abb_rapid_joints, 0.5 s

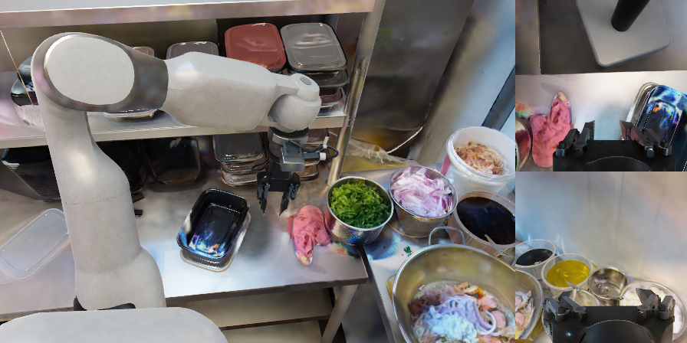R joints -87 -36 52 95 120 -25 1, 662 -319 302, 79 21 -58, 28 -96 2, 88. L joints 70 56 -21 -103 -53 -20 71, 333 384 187, -15 -7 -99, -94 32 12, 36. Camera 106 -73 922, 25 60 -76, 92 -39 0
T_ROB_R: MoveAbsJ [-86.5,-35.9,51.5,94.7,120.1,-24.9,0.9], vmax, fine, tool0;
T_ROB_R: g_MoveTo 87.8;
T_ROB_L: MoveAbsJ [70.4,55.5,-21.0,-102.5,-53.1,-19.8,71.3], vmax, fine, tool0;
T_ROB_L: g_MoveTo 35.9;

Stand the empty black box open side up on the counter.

T_ROB_L: MoveAbsJ [72.8,60.3,-21.8,-109.8,-41.2,-26.4,68.3], vmax, fine, tool0;
T_ROB_L: g_MoveTo 35.7;
